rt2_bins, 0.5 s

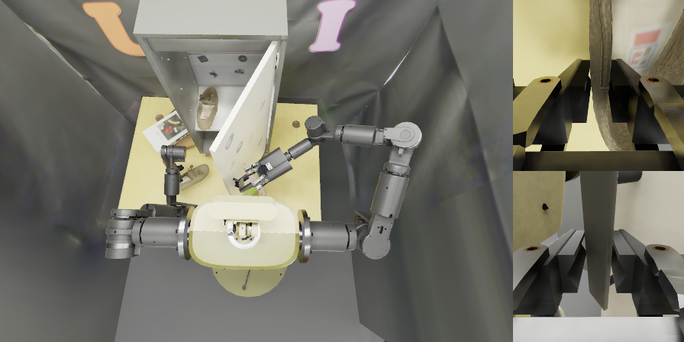R 184 25 520, -50 83 -26, 86 51 0, 20. L 324 415 84, -10 11 -99, -75 -66 0, 14. Camera -47 -27 1421, 31 -1 -95, 2 -100 1

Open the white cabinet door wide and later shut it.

0 123 106 128 128 128 146 202 128 128 128 128 128 128 255
